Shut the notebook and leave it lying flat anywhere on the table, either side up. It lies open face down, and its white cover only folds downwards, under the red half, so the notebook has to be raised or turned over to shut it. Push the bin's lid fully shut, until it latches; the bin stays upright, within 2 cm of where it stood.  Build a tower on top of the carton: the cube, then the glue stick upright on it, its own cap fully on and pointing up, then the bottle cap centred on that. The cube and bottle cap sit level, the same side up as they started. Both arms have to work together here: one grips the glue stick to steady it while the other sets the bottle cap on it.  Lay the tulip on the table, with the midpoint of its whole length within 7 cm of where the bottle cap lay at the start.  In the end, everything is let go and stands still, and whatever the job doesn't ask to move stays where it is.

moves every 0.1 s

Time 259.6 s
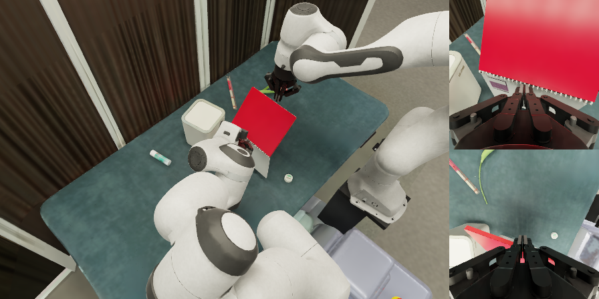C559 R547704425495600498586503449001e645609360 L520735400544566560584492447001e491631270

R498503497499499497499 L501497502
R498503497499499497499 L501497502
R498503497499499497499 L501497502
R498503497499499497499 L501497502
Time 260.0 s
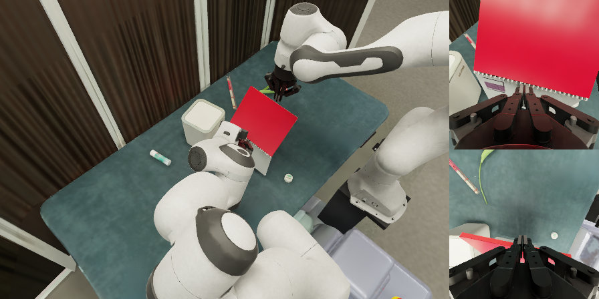C559 R547704425495600498586503449001e645609360 L520735400544566560584492447001e491631270

R498503497499499497499 L501497502
R498503497499499497499 L501497502
R498503497499499497499 L501497502
R498503497499499497499 L501497502
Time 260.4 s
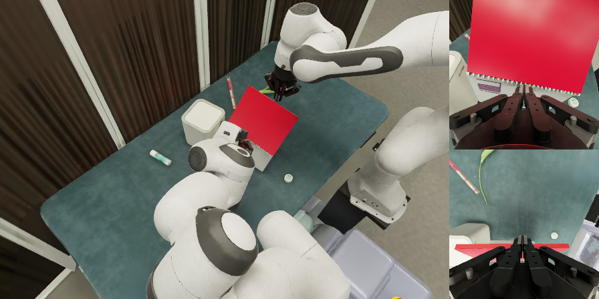C559 R547704425495600498586503449001e645609360 L520735400544566560584492447001e491631270

R498503497499499497499 L501497502
R498503497499499497499 L501497502
R498503497499499497499 L501497502
R498503497499499497499 L501497502
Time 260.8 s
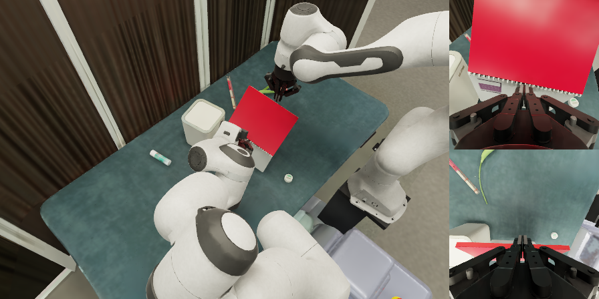C559 R547704425495600498586503449001e645609360 L520735400544566560584492447001e491631270

R498503497499499497499 L501497502
R498503497499499497499 L501497502
R498503497499499497499 L501497502
R498503497499499497499 L501497502
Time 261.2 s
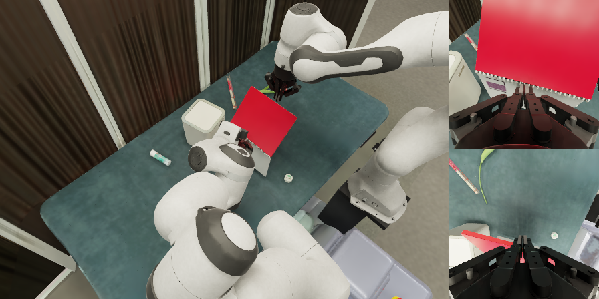C559 R547704425495600498586503449001e645609360 L520735400544566560584492447001e491631270

R498503497499499497499 L501497502
R498503497499499497499 L501497502
R498503497499499497499 L501497502
R498503497499499497499 L501497502
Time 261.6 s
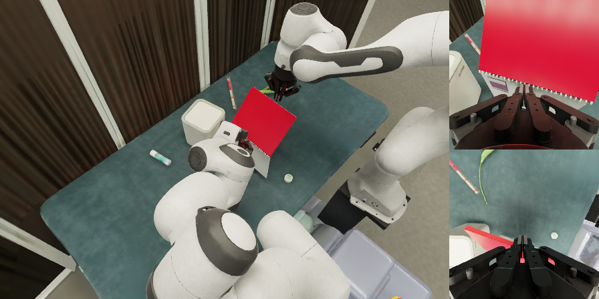C559 R547704425495600498586503449001e645609360 L520735400544566560584492447001e491631270

R498503497499499497499 L501497502
R498503497499499497499 L501497502
R498503497499499497499 L501497502
R498503497499499497499 L501497502
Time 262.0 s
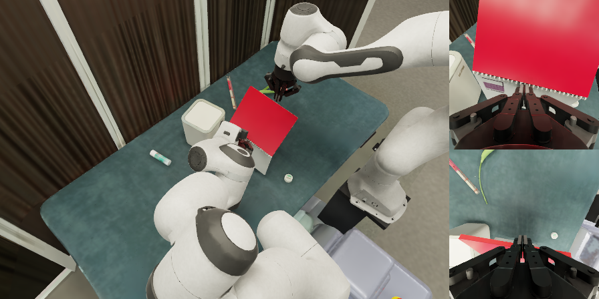C559 R547704425495600498586503449001e645609360 L520735400545566560584492447001e491631270

R498503497499499497499 L501497502
R498503497499499497499 L501497502
R498503497499499497499 L501497502
R498503497499499497499 L501497502
R498503497499499497499 L501497502
R498503497499499497499 L501497502
R498503497499499497499 L501497502
R498503497499499497499 L501497502
R498503497499499497499 L501497502
R498503497499499497499 L501497502
R498503497499499497499 L501497502
R498503497499499497499 L501497502
R498503497499499497499 L501497502
R498503497499499497499 L501497502
R498503497499499497499 L501497502
R498503497499499497499 L501497502
R498503497499499497499 L501497502
R498503497499499497499 L501497502
R498503497499499497499 L501497502
R498503497499499497499 L501497502
R498503497499499497499 L501497502
R498503497499499497499 L501497502
R498503497499499497499 L501497502
R498503497499499497499 L501497502
R498503497499499497499 L501497502
R498503497499499497499 L501497502
R498503497499499497499 L501497502
R498503497499499497499 L501497502
R498503497499499497499 L501497502
R498503497499499497499 L501497502
R498503497499499497499 L501497502
R498503497499499497499 L501497502
R498503497499499497499 L501497502
R498503497499499497499 L501497502
R498503497499499497499 L501497502
R498503497499499497499 L501497502
R498503497499499497499 L501497502
R498503497499499497499 L501497502
R498503497499499497499 L501497502
R498503497499499497499 L501497502
R498503497499499497499 L501497502
R498503497499499497499 L501497502
R498503497499499497499 L501497502
R498503497499499497499 L501497502
R498503497499499497499 L501497502
R498503497499499497499 L501497502
R498503497499499497499 L501497502
R498503497499499497499 L501497502
R498503497499499497499 L501497502
R498503497499499497499 L501497502
R498503497499499497499 L501497502
R498503497499499497499 L501497502
R498503497499499497499 L501497502
R498503497499499497499 L501497502
R498503497499499497499 L501497502
R498503497499499497499 L501497502
R497508495500499496499 L500503501
R496513494501499496499 L499508500499500500499
R495516493501499496499 L499510499
R495518495501500496499 L497510500
R495517497501500496499 L495507501
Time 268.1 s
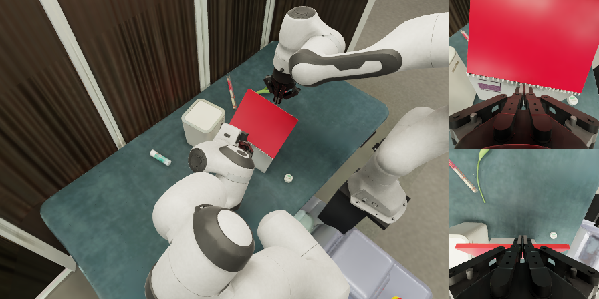C559 R547705423496600498586502450001e645609360 L521738398546567559583490446001e490632271

R495516499501500497499 L494505502
R495515500 L494504502
R494515500 L494503502
R494515500 L494503502
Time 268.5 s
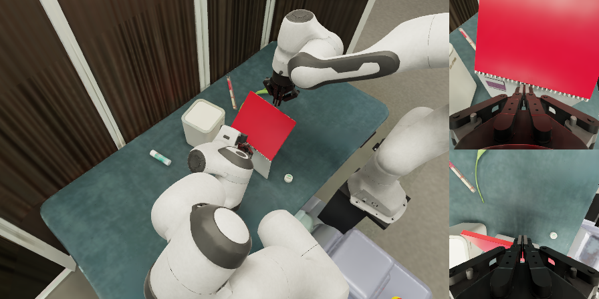C559 R546707422497600498586502450001e644608360 L521740398546567558583490445001e489633272

R494515500501500497499 L494504502501498502499
R494516499502500497499 L494505503501498502499
R494516499502500497499 L494505503501498502499
R495516499502499497499 L494505502
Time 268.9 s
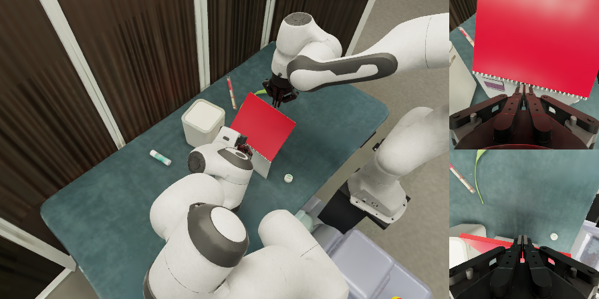C559 R546709422498600499586501449001e643608361 L520741398546567558583490446001e488634272

R494517498501499497499 L494506502
R490516494 L490506498
R486515489 L486506494
R478515482 L479505485500498502499
